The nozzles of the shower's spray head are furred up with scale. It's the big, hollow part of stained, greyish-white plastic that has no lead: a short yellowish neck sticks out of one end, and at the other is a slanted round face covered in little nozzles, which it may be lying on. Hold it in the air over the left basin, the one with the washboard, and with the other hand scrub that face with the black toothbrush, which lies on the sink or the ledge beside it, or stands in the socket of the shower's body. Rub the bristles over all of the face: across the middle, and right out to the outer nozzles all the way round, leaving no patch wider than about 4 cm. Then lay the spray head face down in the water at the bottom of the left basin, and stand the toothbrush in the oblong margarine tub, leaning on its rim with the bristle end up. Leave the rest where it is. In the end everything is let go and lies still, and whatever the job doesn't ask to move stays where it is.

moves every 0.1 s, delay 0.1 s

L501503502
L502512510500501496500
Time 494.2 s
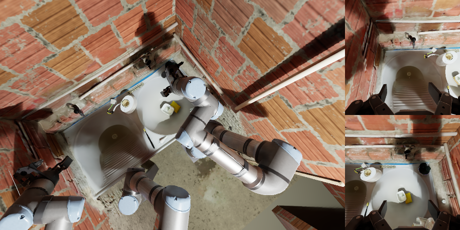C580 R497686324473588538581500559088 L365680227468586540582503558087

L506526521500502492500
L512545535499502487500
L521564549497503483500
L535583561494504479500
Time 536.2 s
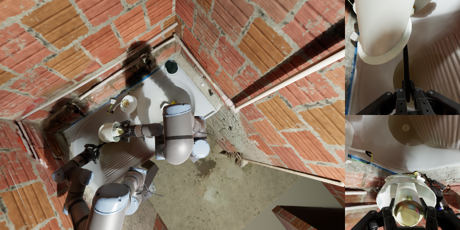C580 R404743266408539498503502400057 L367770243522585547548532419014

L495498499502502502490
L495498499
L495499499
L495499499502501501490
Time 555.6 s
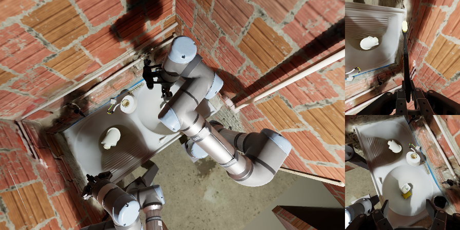C580 R486665311472596499477495597081 L406674209426565514442448437014

R572484464501510506500
R554489471501508504500
R535494480501505503500
R520497488500503502500
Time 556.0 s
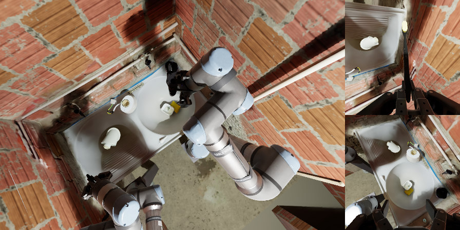C580 R506660302467594503487492599081 L406674209426565514442448437014

R510499493
R504499497
R502500498
hold
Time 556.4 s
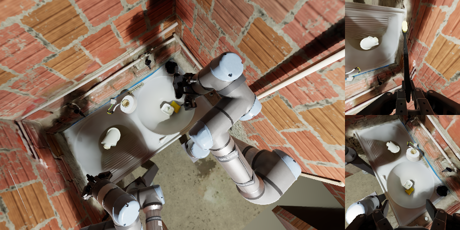C580 R509660300466594504489492599081 L406674209426565514442448437014

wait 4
L500500502
L501500510497503499490
L502501522494506499490
L503503539490511498490
L505506556485516497490
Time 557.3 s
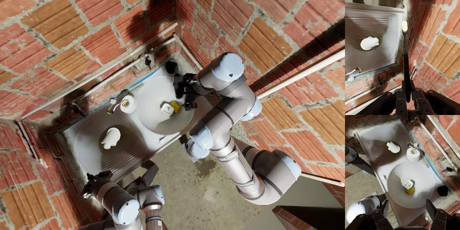C580 R510660300465594503489492599081 L407674211426566514441447439014

L508510573481521496490
L512517590477525495490
L518525605474530495490
L524535618471534495490
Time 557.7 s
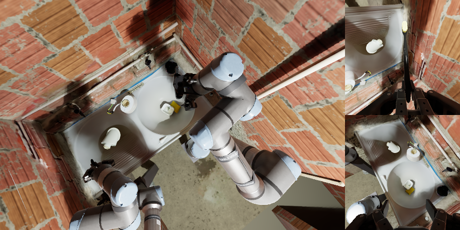C580 R510660300466594503489492599081 L408676226430570516431441458014

L521531594478527496490
L527541601476529496490
L534553609474532495490
L528545588479526496490
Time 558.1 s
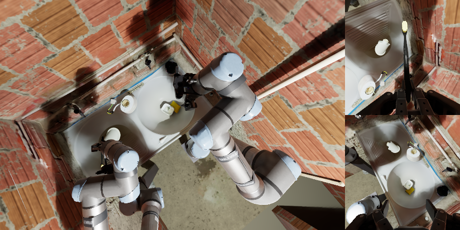C580 R510660300466594503489492599081 L414683252437576517422438489014

L537560599476531495490
L546576607474535495490
L539564586479528496490
L550583594476533496490
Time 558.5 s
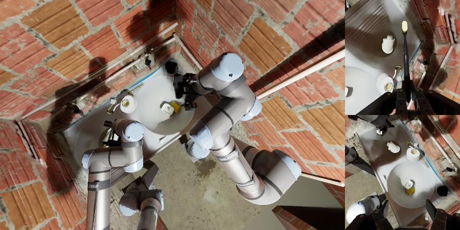C580 R510660300465594503489492599081 L421695272443581516421441517014

L538564568483524497490
L550584577479530496490
L561605583476535495490
L552589567480529496490
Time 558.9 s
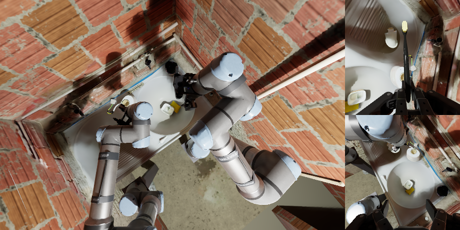C580 R510660300465594503489492599081 L433715295451586514428451549014

L562610570478533495490
L547583549484524496490
L557604551481529495490
L566623549479533495490
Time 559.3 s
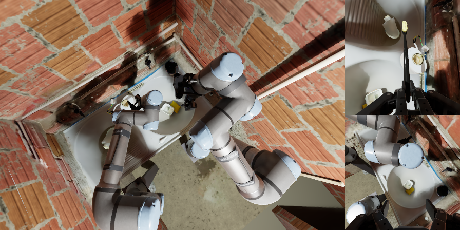C580 R510660300465594503489492599081 L446738311457590510442464573014

L555603538483527496490
L563620535481530495490
L546589523486522496490
L553605520485525495490
